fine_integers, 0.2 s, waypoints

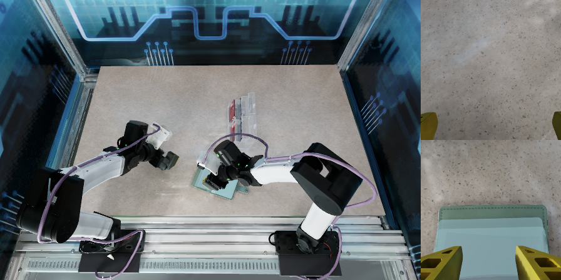R 222 6 26, 22 60 -77, 94 -35 0, 41. L 304 164 67, 51 -41 -76, -62 -79 0, 93. Camera -169 -12 933, 51 1 -86, 1 -100 -1
22228,627,2585,-21707,-15038,-7772,4131,30392,16406,6655,25960,-8969,9661,9293

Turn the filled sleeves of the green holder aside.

22400,745,2686,-21737,-15007,-7824,4249,30394,16405,6658,25959,-8969,9662,9300
